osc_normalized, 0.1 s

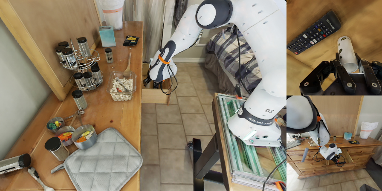R 571 -355 -195, 34 -16 -93, 42 91 0, 40. Camera 387 509 507, 17 -71 -69, -97 -24 0

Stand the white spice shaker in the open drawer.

[-0.001, 0.000, -0.004, 0.000, 0.000, 0.000, 1.00]
